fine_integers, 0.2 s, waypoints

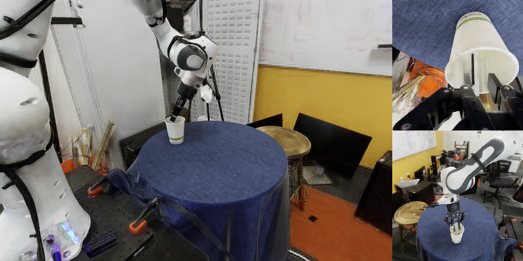R 545 137 118, -25 40 -88, -84 -54 0, 28. Camera -51 -476 475, 69 57 -45, 62 -78 -3
54528,13661,11751,-24929,13642,6211,2759

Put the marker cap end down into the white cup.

54531,13523,13417,-24931,13626,6210,2832
